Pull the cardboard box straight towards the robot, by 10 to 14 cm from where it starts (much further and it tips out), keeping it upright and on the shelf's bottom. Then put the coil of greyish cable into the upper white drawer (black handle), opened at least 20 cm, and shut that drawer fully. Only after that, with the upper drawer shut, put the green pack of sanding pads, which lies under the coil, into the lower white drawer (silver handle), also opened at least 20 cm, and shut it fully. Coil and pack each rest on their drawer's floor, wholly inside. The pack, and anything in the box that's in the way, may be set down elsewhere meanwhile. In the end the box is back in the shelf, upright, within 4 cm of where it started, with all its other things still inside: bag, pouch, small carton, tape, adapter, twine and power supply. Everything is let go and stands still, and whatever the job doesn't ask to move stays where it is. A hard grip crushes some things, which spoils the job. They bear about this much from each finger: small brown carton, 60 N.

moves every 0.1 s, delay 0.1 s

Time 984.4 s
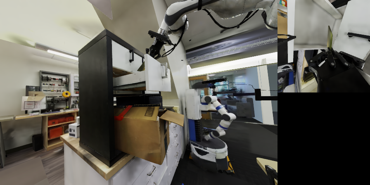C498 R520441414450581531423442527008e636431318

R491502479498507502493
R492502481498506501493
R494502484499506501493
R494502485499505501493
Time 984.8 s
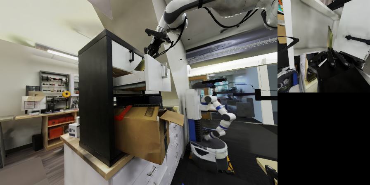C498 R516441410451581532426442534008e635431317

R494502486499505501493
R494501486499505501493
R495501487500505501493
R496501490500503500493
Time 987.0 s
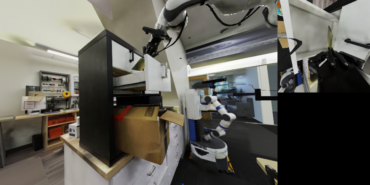C498 R514442405452581534429442539008e635431315

R481537502495504497493
R475543503495504496493
R472545505494504496493
R470544507495504495493
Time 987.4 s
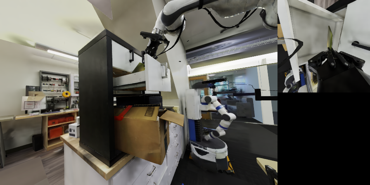C498 R512450404455584531429445544008e634431316

R471542507495503496493
R472538507495503496493
R476530507497502498493
R481522506
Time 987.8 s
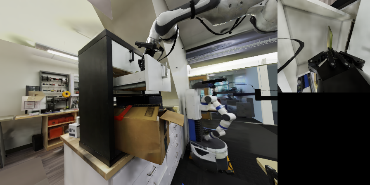C498 R507464404461588528428452549008e629434319

R484517506
R488516505
R489519504500501500540
R489522504500501500540
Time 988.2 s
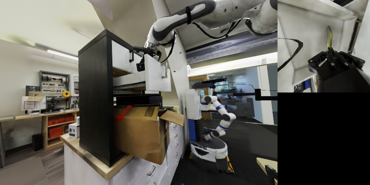C498 R503471406462588527428453550008e626435320

R488525504499500500540
R488527505500500500535
R488527506499500499523
R488527506499500499511
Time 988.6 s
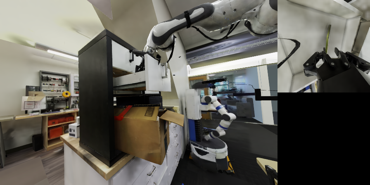C498 R502477406462588527428453551051e625435320

R491525503498500497500
R494523501496500495500
R501517497494500492500
R507512493492500489500
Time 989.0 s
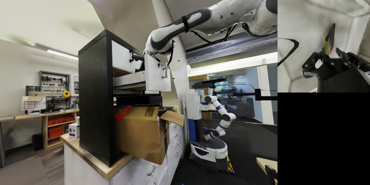C498 R502484406464590526426456552056e624436321

R508498492492500490500
R507488492493500492500
R503471495497500497500
R501457497501500502500
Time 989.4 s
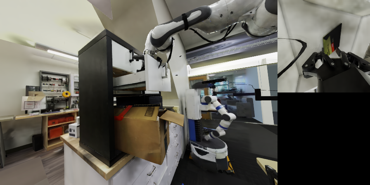C498 R507484403472594520423466554056e624436321

R501447497503500505500
R505442494504500506500
R506458493502500503500
R505475494
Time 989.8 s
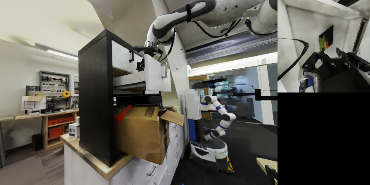C498 R507470402467591524425459553056e626435320

R501491497
R498500500
R497502501
R496502501
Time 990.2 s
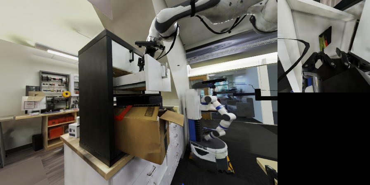C498 R509465401466591524426458552056e628434319

R496501501
R495500502
R494499502
R495499502
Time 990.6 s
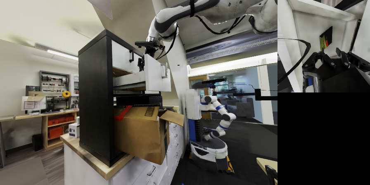C498 R509466401467592523425460553056e627434319

R497499501
hold
hold
hold
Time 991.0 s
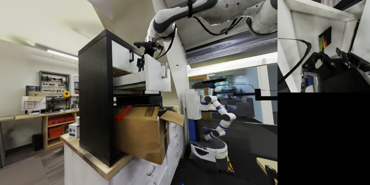C498 R508465402467592523425460553056e626435320

R502500499
R502500499
R502500499
R502500499
R502500499
R502500499
R502500499
R512484495504500505478
R522467491507500511478
R533454485510500515460
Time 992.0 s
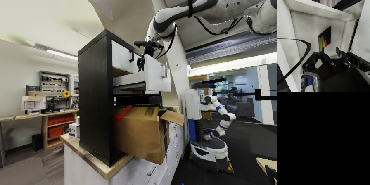C498 R508463402466590525426457552047e628434319

R544449479511500517474
R551459474509500514467
R553472473508500512482
R546486476506500509489
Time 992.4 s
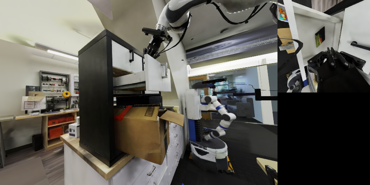C498 R516447398452581534434441547006e642430311

R545498477505500507500
R545506477504500506500
R547508477503500505500
R538508482503500504500
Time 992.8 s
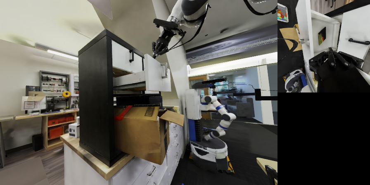C498 R528443391447576537438435544000e657428302

R540507481503500503500
R542506480503500504500
R546506478503500504500
R539505482503500504500
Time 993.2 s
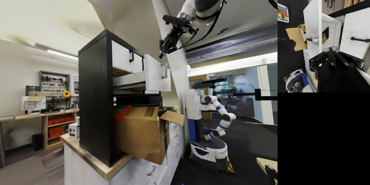C498 R538444386445575538439434543000e668430295

R540512481504500504500
R540519480504500504500
R532519485504500503500
R522530491504500502500
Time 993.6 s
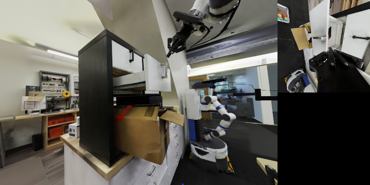C498 R548446380444573539441431543000e677433289

R512538497503500502500
R505539501503500501500
R500543505
R497543507503500501500
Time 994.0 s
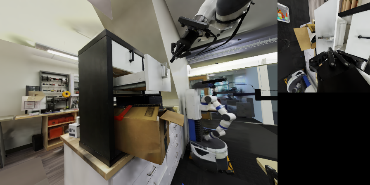C498 R550456379443572539442431543000e682435286

R493531511503500501500
R488520514
R486509516
R484503518
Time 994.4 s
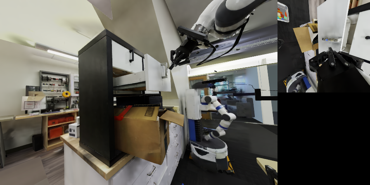C498 R548465380443572540442430542000e681435286

R484500518
R484498518
R485496517
R485496517
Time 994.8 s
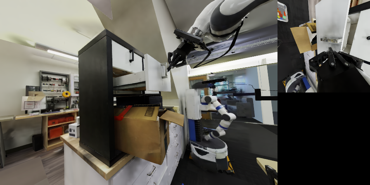C498 R545466382443572540442430542000e678433288

R485496517
R485497517
R485497517
R484497517
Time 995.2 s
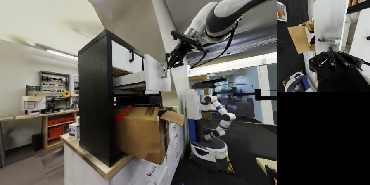C498 R542466384443572540442430542000e675432290

R482497518
R480497520
R476497523
R472497525
